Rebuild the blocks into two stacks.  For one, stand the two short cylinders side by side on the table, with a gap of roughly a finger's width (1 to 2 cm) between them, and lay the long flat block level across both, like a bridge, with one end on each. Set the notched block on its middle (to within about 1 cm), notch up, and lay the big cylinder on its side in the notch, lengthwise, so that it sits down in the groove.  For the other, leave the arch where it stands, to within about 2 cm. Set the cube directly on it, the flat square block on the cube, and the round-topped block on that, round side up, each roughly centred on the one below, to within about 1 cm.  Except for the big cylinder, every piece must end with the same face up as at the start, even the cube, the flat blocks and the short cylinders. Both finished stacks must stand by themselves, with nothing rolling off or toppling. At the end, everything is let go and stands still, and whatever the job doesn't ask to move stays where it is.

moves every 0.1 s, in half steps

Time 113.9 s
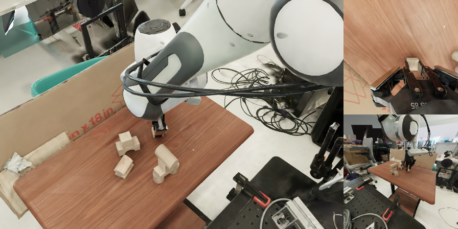C548 R486678392499600502522502402028e545539321

R473398471498488498490
R458402458495484497490
R446412450497482495490
R460438459497486495490
R455456463497486495490
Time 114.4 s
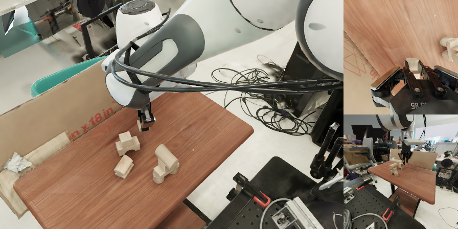C548 R478666387497600501530502405028e547534316

R456468467497488495490
R464476475499490494490
R464482477499490494490
R467486481498492492490
R468490483496494493490
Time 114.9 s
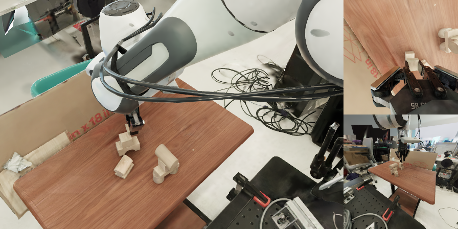C548 R470663382497600501537502407028e545533314

R475492489497496495490
R480502494499498494490
R485508497499498494490
R485512499499500494490
R485512499
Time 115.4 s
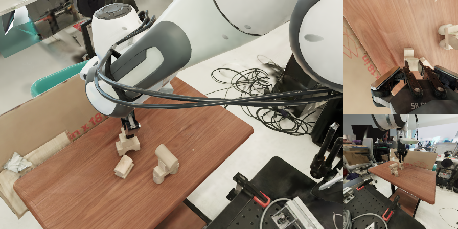C548 R468665380498600500539501408028e544534314

R486512501
R486514503
R489510505
R487504507
R487500507
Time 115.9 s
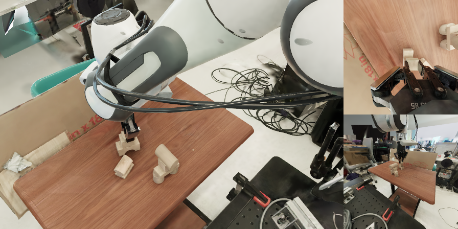C548 R468667379499600499539500408028e543535315

R487496507
R487496507
R487496507
R491496506
R495498503
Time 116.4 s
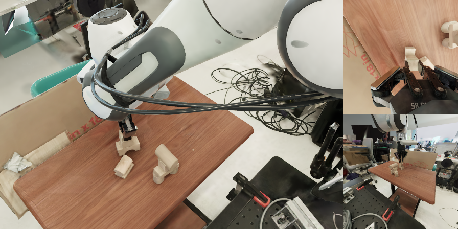C548 R466667380499600501539501408028e542536315

hold
R504500501
R506500499
R506498499
R503498497
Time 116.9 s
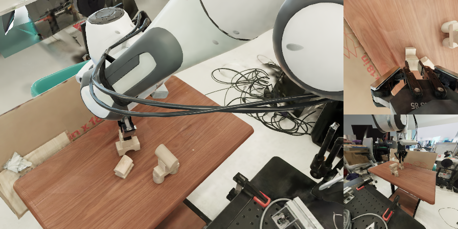C548 R466667380500600500538500408028e542536315

hold
hold
hold
R502498500500498500530
R502498500500498500530
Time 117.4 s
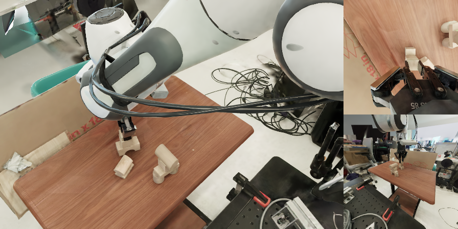C548 R466667380500600500538500408028e542536315

R502498500500498500530
R502498500500498500521
R502498500500498500513
hold
hold
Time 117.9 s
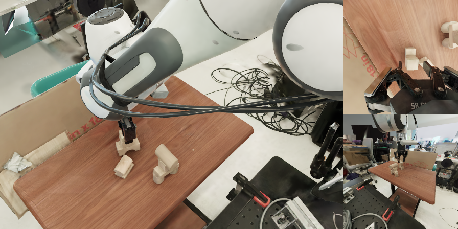C548 R466667380500600500538500408058e542536315

hold
hold
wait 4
R502484498
R502468498
R499448486498494500500
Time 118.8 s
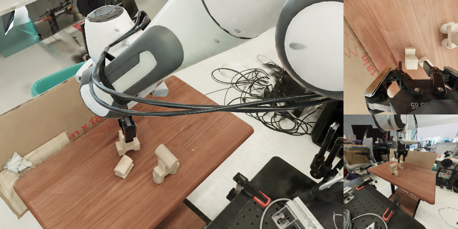C548 R466665380501600501539500408058e542535314

R498434474498488500500
R496432456498476502500
R500436443498464502500
R504462432498456502500
R509488426498452500500
